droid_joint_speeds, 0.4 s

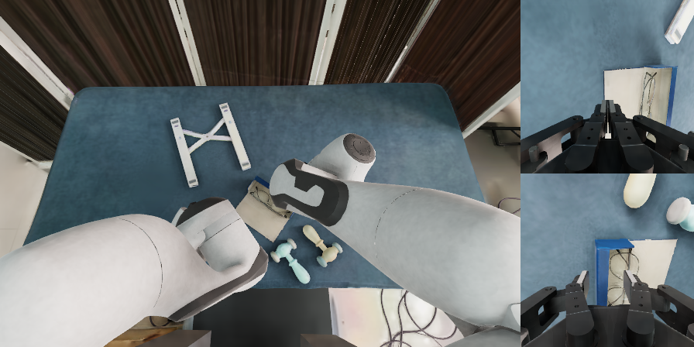R joints 3 11 10 -141 30 154 63, 476 -114 84, 3 27 -96, -84 52 12, 40. L joints -25 8 -4 -145 -153 177 23, 392 64 72, 41 -27 -87, 72 -49 50, 1. Camera 208 -24 870, 39 1 -92, 2 -100 0

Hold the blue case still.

[-0.02, 0.17, 0.04, 0.02, 0.09, 0.15, -0.10, 0.53, -0.09, 0.24, 0.16, 0.09, -0.23, -0.16, 0.28, 1.00]
